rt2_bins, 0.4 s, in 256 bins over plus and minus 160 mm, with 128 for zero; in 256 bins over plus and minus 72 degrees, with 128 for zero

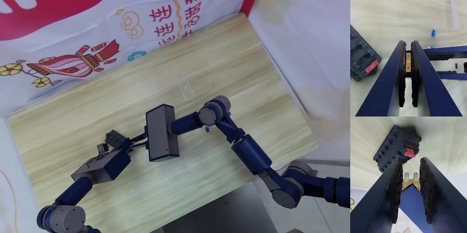R 454 150 81, 12 72 -68, -93 32 18, 16. L 466 173 97, 35 -60 -72, -16 -79 59, 4. Camera 372 51 868, 14 -8 -99, -43 -90 1

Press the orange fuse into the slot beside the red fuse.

0 128 128 128 128 128 128 176 128 128 128 128 128 128 255
